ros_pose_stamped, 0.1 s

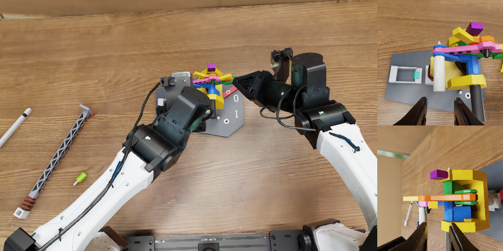R 371 -81 214, 53 69 -50, -3 -57 -82, 21. L 326 45 210, 70 -14 -70, -5 -99 15, 26. Camera 34 27 900, 33 2 -94, -4 -100 -4
right_pose: {position: {x: 0.3707, y: -0.0808, z: 0.2142}, orientation: {x: -0.853, y: 0.142, z: -0.238, w: 0.442}}
right_gripper: {position: 0.0207}
left_pose: {position: {x: 0.3263, y: 0.0449, z: 0.2102}, orientation: {x: 0.922, y: 0.008, z: 0.380, w: 0.079}}
left_gripper: {position: 0.0256}

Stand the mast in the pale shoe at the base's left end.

right_pose: {position: {x: 0.3549, y: -0.1130, z: 0.2412}, orientation: {x: -0.863, y: 0.107, z: -0.284, w: 0.404}}
right_gripper: {position: 0.0212}
left_pose: {position: {x: 0.2971, y: 0.0652, z: 0.2220}, orientation: {x: 0.925, y: -0.033, z: 0.369, w: 0.088}}
left_gripper: {position: 0.0261}
